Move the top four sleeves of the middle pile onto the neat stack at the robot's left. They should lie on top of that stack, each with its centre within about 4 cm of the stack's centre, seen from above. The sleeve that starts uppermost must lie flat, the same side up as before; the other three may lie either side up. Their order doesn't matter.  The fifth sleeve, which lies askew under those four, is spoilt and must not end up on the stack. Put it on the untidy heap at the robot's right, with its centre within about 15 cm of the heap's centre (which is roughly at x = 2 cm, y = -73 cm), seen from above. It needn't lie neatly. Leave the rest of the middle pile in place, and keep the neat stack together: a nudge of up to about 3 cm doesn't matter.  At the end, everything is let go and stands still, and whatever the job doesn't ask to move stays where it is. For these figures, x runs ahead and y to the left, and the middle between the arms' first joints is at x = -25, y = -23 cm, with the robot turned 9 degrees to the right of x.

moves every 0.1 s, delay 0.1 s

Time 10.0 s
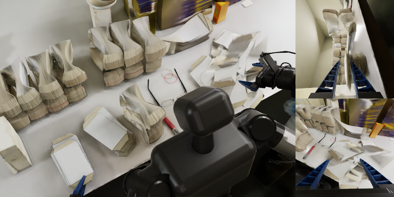C563 R599872472434559547561505579101e653848376 L436898367525505597501600495035e474862283

hold
L503500495
L506500490
L507501488
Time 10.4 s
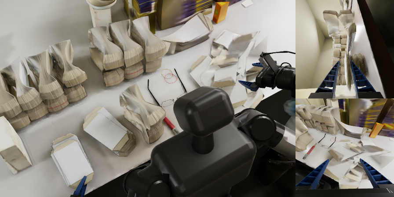C563 R599872472434559547561505579101e653848376 L438898365526505597501600495035e475861282

L506500488e503487493
L506500488e501485493
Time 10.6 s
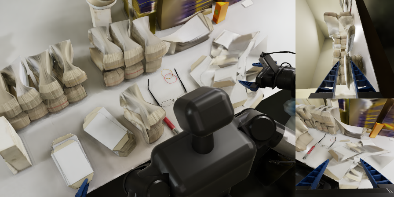C563 R599872472434559547561505579101e653848376 L439898364525504597501600495035e475860281

L508502487
L512488495497497501524
